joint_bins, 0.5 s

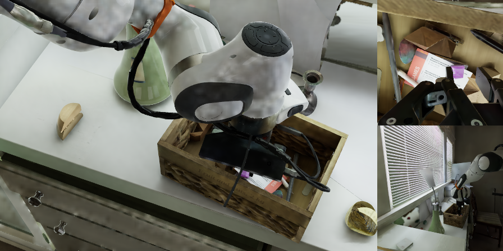R joints -14 27 -17 -115 12 141 -58, 520 -305 53, -1 0 -100, -32 95 0, 36. Camera 78 -532 879, 45 36 -82, 63 -77 0

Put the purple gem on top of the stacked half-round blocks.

127 132 130 128 130 132 127 103
